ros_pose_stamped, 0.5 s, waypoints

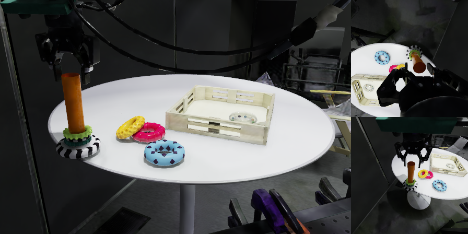R 546 383 183, 0 -1 -100, 58 82 -1, 66. Camera -159 380 366, 88 -30 -38, -32 -95 1
pose: {position: {x: 0.5457, y: 0.3830, z: 0.1828}, orientation: {x: 0.303, y: 0.953, z: -0.006, w: 0.002}}
gripper: {position: 0.0661}

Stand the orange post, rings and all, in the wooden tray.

pose: {position: {x: 0.5482, y: 0.3877, z: 0.1766}, orientation: {x: 0.302, y: 0.953, z: -0.003, w: -0.003}}
gripper: {position: 0.0260}
